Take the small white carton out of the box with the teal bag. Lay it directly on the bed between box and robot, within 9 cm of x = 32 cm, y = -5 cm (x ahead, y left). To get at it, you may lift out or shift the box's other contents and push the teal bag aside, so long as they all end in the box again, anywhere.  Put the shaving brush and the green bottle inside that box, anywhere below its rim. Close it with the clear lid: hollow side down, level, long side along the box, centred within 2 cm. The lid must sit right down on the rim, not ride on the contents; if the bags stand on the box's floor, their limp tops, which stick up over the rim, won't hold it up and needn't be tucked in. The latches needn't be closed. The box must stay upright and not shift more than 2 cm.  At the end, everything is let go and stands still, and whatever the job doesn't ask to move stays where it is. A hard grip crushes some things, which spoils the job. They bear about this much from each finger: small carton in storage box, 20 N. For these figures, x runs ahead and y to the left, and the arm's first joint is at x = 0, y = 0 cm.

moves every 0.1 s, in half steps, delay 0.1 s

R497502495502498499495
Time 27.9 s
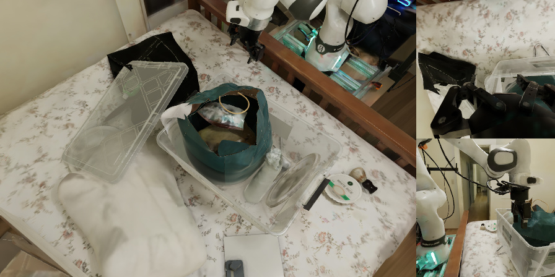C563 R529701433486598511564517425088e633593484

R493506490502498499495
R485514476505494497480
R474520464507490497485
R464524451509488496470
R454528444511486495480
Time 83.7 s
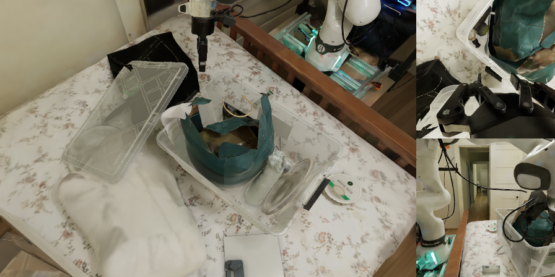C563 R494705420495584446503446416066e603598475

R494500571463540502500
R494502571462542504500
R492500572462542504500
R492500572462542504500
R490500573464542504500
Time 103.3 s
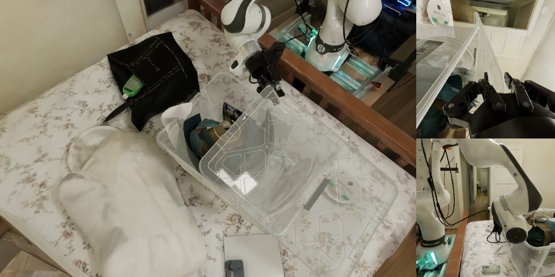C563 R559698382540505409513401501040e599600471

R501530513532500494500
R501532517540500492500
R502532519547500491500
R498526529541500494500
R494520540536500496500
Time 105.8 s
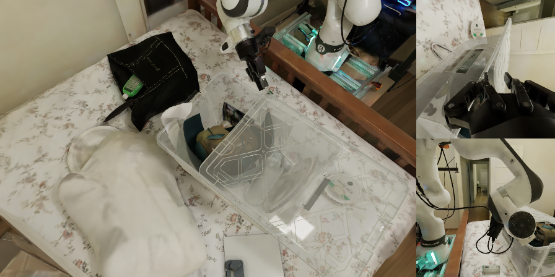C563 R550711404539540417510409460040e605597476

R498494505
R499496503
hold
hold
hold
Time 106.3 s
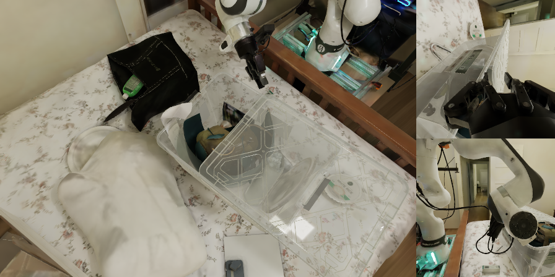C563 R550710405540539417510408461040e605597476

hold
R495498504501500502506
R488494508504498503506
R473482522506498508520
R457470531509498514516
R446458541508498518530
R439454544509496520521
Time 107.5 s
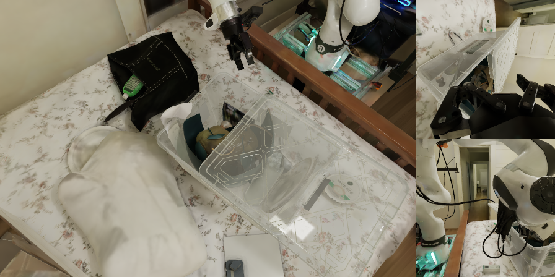C563 R534701416535553423527416454087e607596478

R402520522512494521500
R420522513509496515500
R416526513508496516500
R410528516509494520500
R397528522511492524500
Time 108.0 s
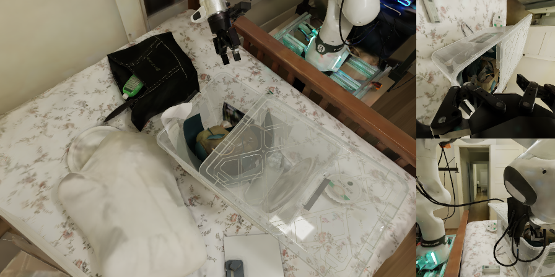C563 R521701420531562428535422449087e602598478

R415524516508492521500
R412524515508492521500
R407528517508492523500
R397528520509490524500
R414526514506492522500
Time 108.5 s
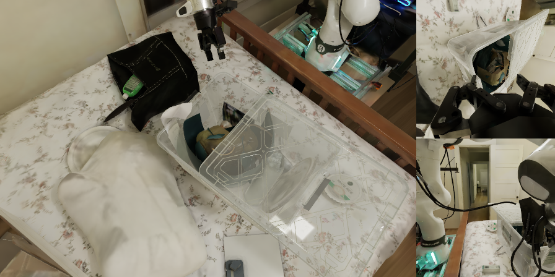C563 R507702425526570433544430444087e596600477

R411526513506490522500
R406528515507490523500
R394528519510490526500
R413524512508490521500
R411526513508490523500
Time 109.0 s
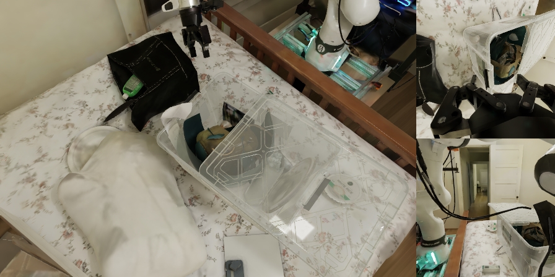C563 R491703429519577439554440441087e588605476

R405526514507490523500
R394528519508490527500
R413526512506490522500
R411528513508490521500
R405528514508488523500
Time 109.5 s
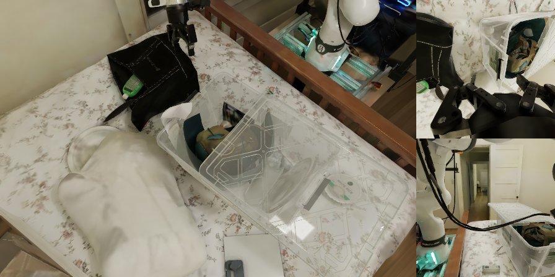C563 R479705433513581443561448440087e582609475

R393528517510488526500
R412526510508490523500
R411534508508490523500
R408540510509488524500
R399544512510488526500
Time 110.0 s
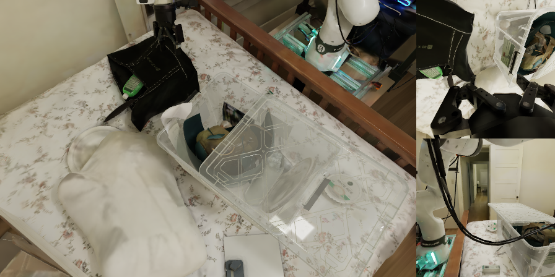C563 R465706437505586448567459438087e576614474

R395554512511486528500
R393560512514486529500
R399564510514486529500
R401570506514486529500
R405576505514486529500
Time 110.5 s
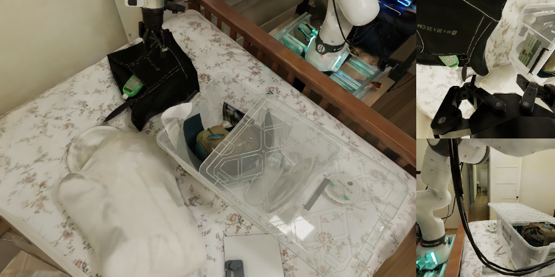C563 R449713441494589455574474438087e568622473

R410578500513486527500
R415586498513488527500
R418592494514488529500
R420596493514486529500
R440574490510488522500
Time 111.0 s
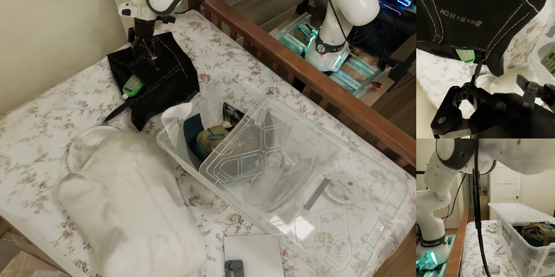C563 R436725444483591462579490440087e562631471

R444576489510488522500
R442578490509488524500
R437588492510488526500
R448576489509488520500
R451576490509488520500
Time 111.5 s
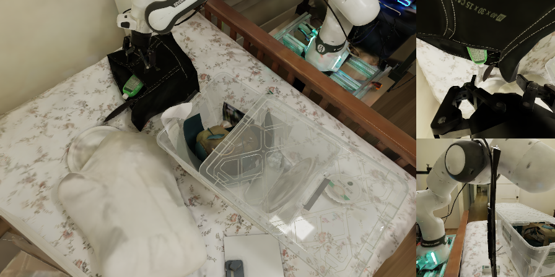C563 R427737445474591468581503442087e557640469

R452570487509488520500
R454564486508490521500
R458560486507490519500
R465554486505490515500
R470546488504490514500
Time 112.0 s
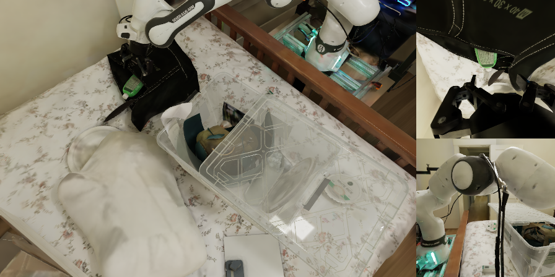C563 R421748446467590471582513445087e553649468

R473540489503492512500
R474536488503492512500
R477534489503492512500
R479536488503492512500
R479536488503492512500
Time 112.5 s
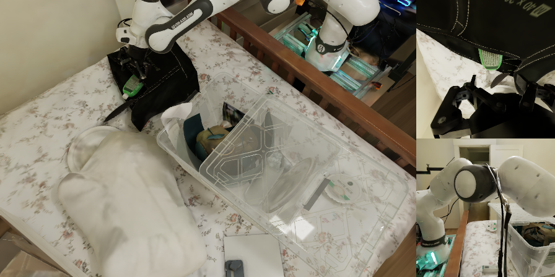C563 R418751446464589473582517446087e552654468

R483532488502492510500
R488526488502494508500
R490522487501494506500
R491518486501494506500
R492518488501494506500
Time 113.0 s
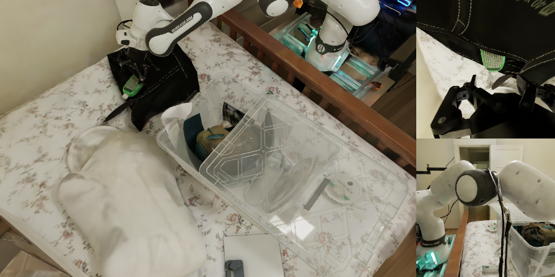C563 R417753446462589473582519446087e551656468

R494518487501494506500
R495518489500494504500
R497514493
R496506497
hold
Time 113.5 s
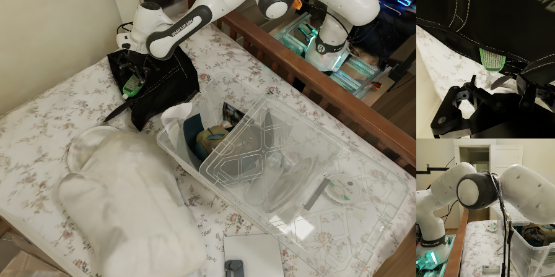C563 R416756444461588473583521449087e551658467

R499494503
R501494502
hold
R504498498
R505500497
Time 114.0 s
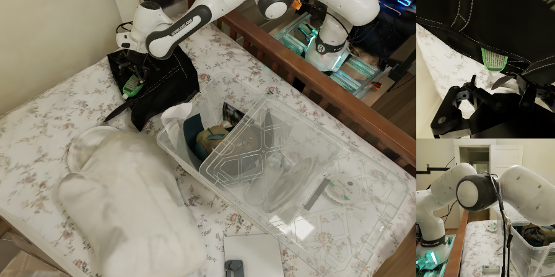C563 R415755444461588472583521449087e551659468

R504500498
R504500498
R504500498
R504500498
R504500498
R504500498
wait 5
R501506497
R496512497
R488530493498500501500
R479546488497500504500
R472560487495500504500
R468562488496500506500
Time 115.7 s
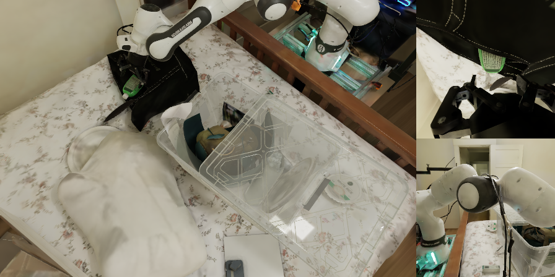C563 R416758443462588471584520449087e551661468

R466556494496500506500
R466546498496502506500
R470534501498502505500
R472528502
R479526503
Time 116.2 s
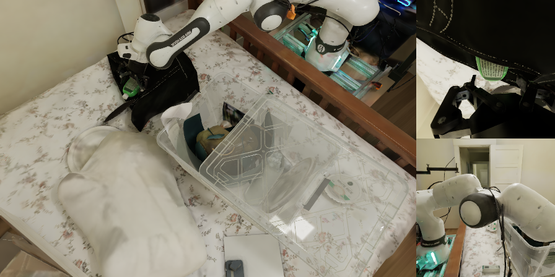C563 R413767441461587470584520449087e549672468

R484530503
R486534504
R490538502
R492536502
R496534502
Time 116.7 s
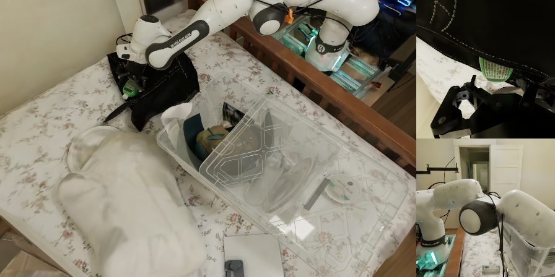C563 R411768442460586469584521449087e549677468

R499532503
R501530502502502499460
R501528502502502499460
R502528504501502497460
R501526502502502499460
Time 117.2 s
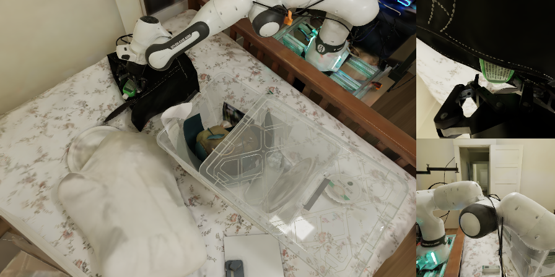C563 R411771441460586469584521449067e549680469

R497514504500502500460
R495506504500502500460
R495504504500502500460
R497504504500502500460
R497504504
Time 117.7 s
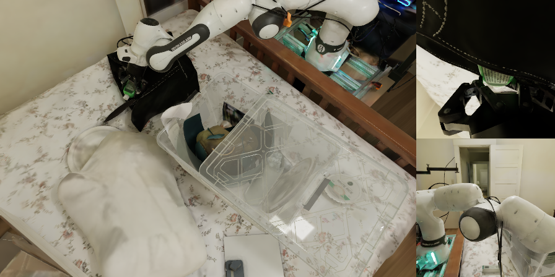C563 R411772441460586469584520449061e550682469

R497504504
R499504503
R499504503
R500504504
R500504504
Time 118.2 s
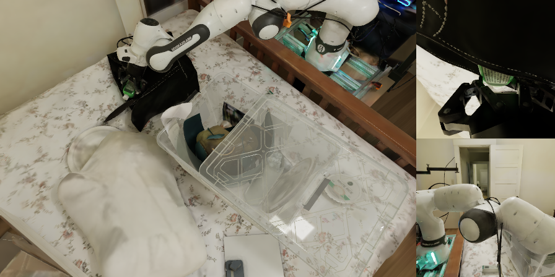C563 R411772441460586469583520448061e550683469

R500504504
R500504504
R500504504
R500504504
R502504504
R502504504
R497502499501500502490
R496498495497500504490
R490492483493500508490
R484484470487502515490
R478476457483502519490
R474470450482504524490
R474464448481506525490
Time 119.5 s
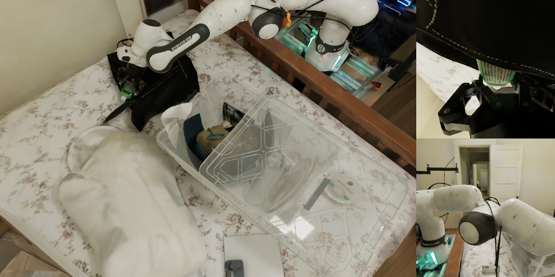C563 R409770438455582465581521445061e550684469

R473460451481508526490
R477446460481508525490
R482434471482506524490
R492412484487502519490
R502394495491498513490
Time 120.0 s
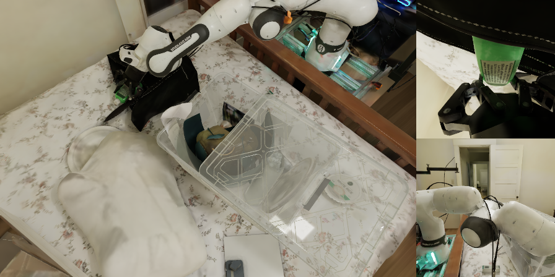C563 R404765430443570458575524438061e550683468

R524370495499498503490
R548352493506498495490
R572342488513500485490
R571380496513502485490
R587384506517506479490
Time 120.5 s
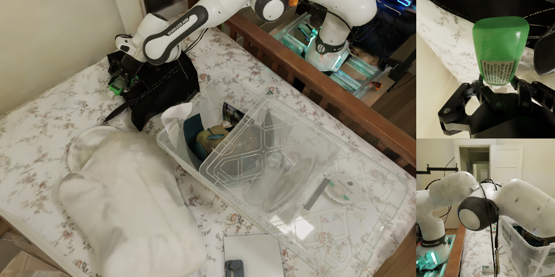C563 R405743426442568456575524438061e551663468

R601390512519508474490
R614382513523510469490
R628376509523512469490
R605402513518510476490
R612406514516512477490
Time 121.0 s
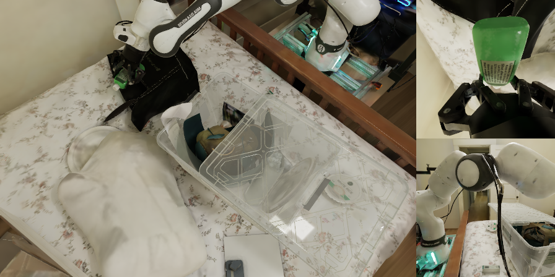C563 R418726422451580465576519438061e558641463

R611424516516512477490
R617432514518512478490
R615432506515510480490
R617436500513510481490
R619440499513510481490
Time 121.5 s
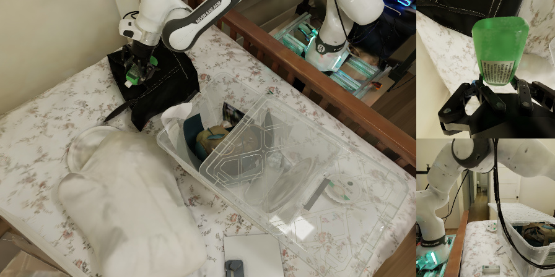C563 R432718419460588474576516437061e568627458

R621442499514510482490
R596452506509508487490
R596452506507508488490
R597452505509508487490
R607450503510510484490
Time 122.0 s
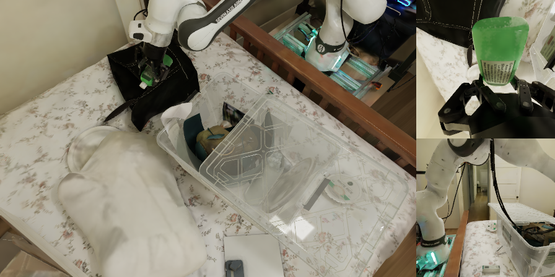C563 R448712414469593482575513436061e577618455

R588454503506508489490
R592452499506508489490
R598452501507508488490
R607450498510508484490
R589454500506508489490
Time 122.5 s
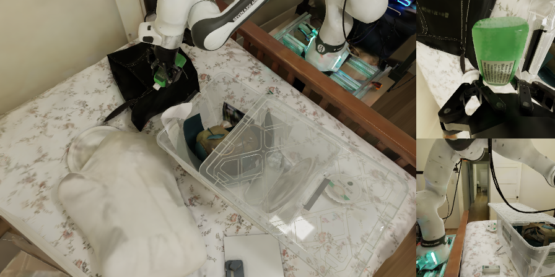C563 R460709410476596489574511434061e584613454

R590454498506508489490
R594456498507508488490
R604456496508508485490
R584460500506506489490
R586466495506506489490
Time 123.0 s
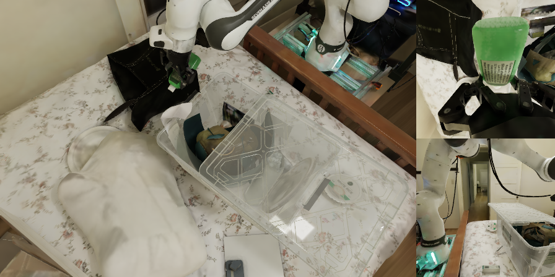C563 R474705405484599495573508433061e590609454

R591474493507508486490
R598480487508508485490
R602488477510508484490
R603494470510508484490
R602500468509508482490
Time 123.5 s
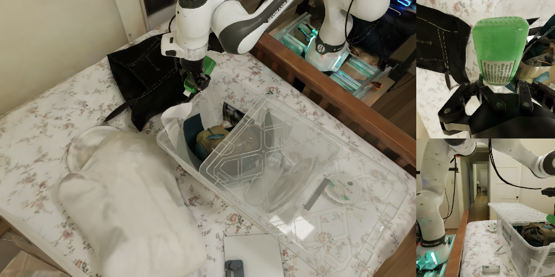C563 R488704399494600502572506431061e594607453

R576496482506506489490
R564498486504506489490
R555502490505506491490
R555504490505506491490
R551504487505506491490
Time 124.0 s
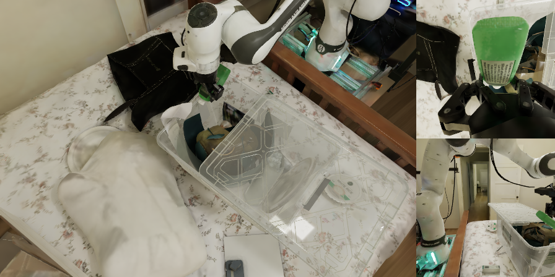C563 R500707393502600507570504429061e596607450

R546502490503504492490
R539500493504504494490
R526494499
R522490501
R522490499500504496490
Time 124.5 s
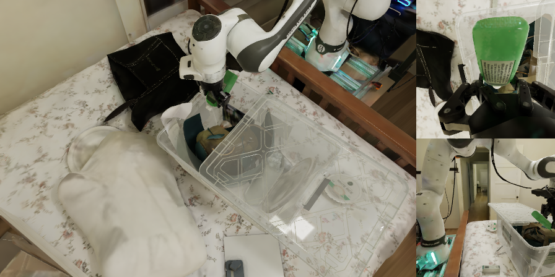C563 R505710390506599510569503428061e596608449

R523490498
R526490494
R525490493500502496490
R522488496
R518486500
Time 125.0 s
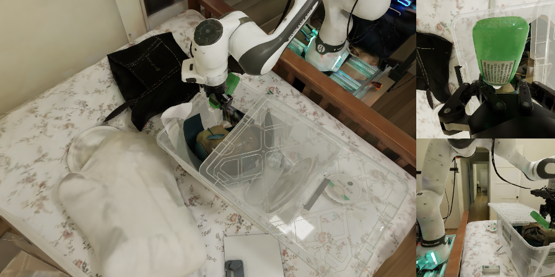C563 R508711389507599511569503428061e596608448

R512484501
R510484502
R510484502
R510484502
R510484502
R510486502
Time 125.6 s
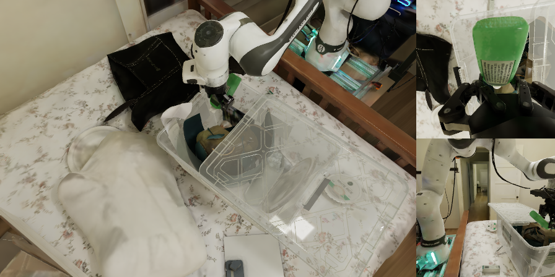C563 R509711389508599511569503428061e596608448

R508488503
R508492503
R507496501
R507502501
R505504502
